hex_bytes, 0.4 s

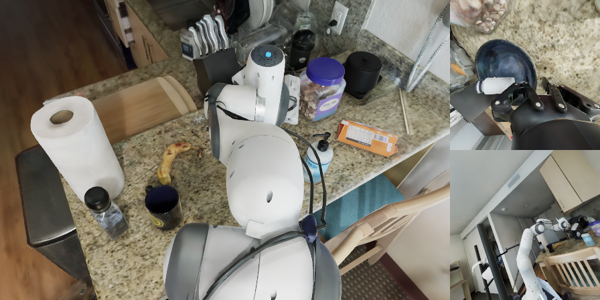R 99 732 657, 4 96 29, -15 29 -95, 40. Camera 788, 0 79 61, 100 0 0

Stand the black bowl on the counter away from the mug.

8038137FA7FB818800FFF
